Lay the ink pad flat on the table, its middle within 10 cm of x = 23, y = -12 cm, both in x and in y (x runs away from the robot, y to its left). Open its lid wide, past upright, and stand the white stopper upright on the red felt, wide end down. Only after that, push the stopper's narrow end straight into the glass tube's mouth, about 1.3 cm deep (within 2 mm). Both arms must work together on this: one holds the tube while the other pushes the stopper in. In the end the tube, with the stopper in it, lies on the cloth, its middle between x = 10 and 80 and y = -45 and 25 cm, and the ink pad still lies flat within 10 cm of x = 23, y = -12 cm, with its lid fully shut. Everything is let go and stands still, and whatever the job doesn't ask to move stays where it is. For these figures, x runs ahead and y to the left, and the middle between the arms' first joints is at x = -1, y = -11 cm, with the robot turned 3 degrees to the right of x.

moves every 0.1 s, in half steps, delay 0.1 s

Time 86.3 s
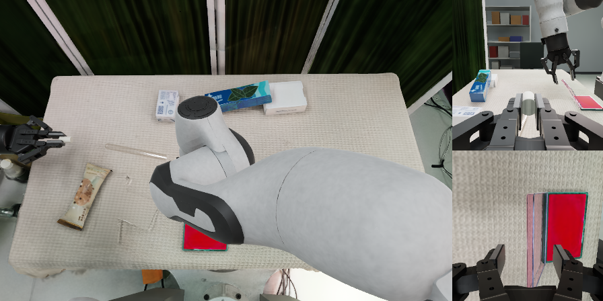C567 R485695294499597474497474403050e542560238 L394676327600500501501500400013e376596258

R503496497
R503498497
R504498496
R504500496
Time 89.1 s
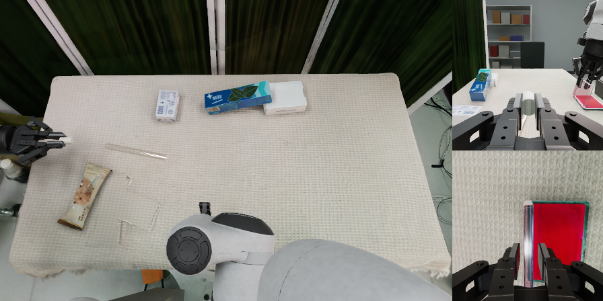C567 R487702276502598520497520402022e542554221 L394677327600500502502500400013e376596258

R490488487469498504530
R491490483468496502517
R487498473476496502517
R481506468482496502500
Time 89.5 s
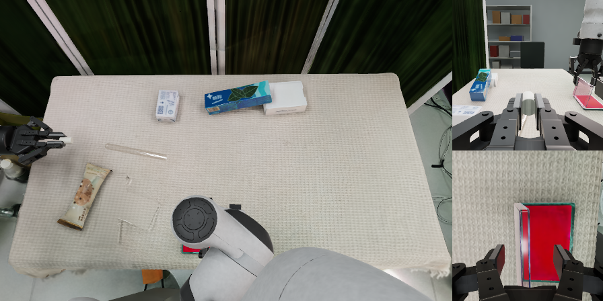C567 R488701274501600505496505400052e542554219 L394677327600500502502500400013e376596258

R478518462489498503500
R479528458492498503500
R482540455493498504500
R483548454494500506500
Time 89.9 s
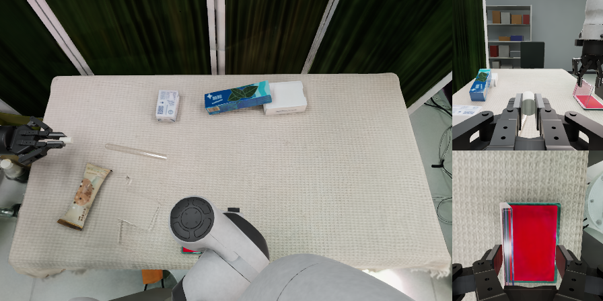C567 R487702269502600502499502400055e541554219 L394677327600500502502500400013e376596258

R481544465494502506500
R480546469496502504500
R480544475
R478542479496502504500
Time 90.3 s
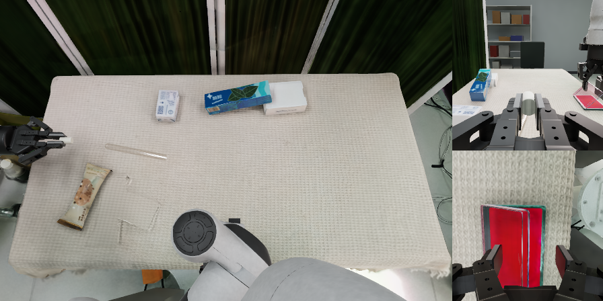C567 R488706265502600501499501400055e540554221 L394677327600500502502500400013e376596258

R480536483496504504500
R483534489496504504500
R483534492
R484536493
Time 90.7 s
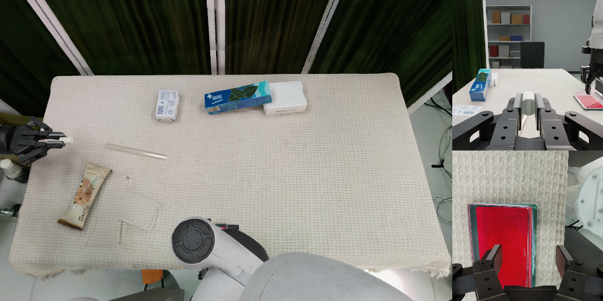C567 R487709262502600501498501400055e539555223 L394677327600500502502500400013e376596258

R483536492
R484536493
R483534495
R483528498
